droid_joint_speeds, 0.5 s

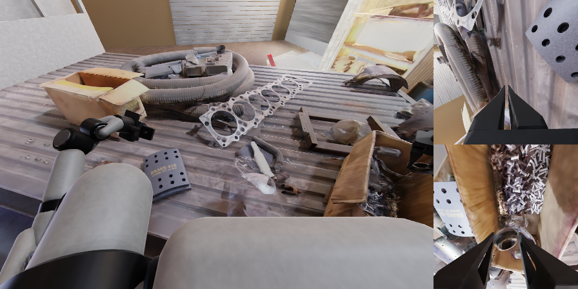R joints -85 87 -86 -76 -22 -60 -64, 301 -512 199, -14 -14 -98, 72 67 -20, 43. L joints 11 43 34 -116 -27 -35 -70, 533 343 145, 63 -32 -71, -63 32 -71, 4. Torso joints 440. Base. Camera 65 61 536, 70 0 -72, 0 -100 0

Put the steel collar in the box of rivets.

[0.38, -0.08, -0.10, 0.00, -0.48, 0.31, 0.66, 1.00, 0.00, 0.00, 0.00, 0.00, 0.00, 0.00, 0.00, 0.94, 0.000, 0.000, 0.000, 0.000]
